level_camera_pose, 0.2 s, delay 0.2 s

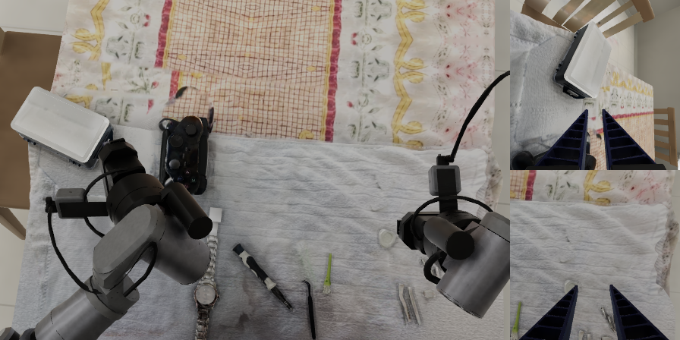R 284 1021 218, -1 89 45, 100 1 2, 43. L -248 980 326, -50 58 65, -2 -76 65, 20. Camera 1104, 0 96 29, 100 0 0
R571755304499589545600501502043 L438745332450558565498424565020

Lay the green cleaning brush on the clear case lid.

R576751307499588548600500501045 L440744330453557567504425566020
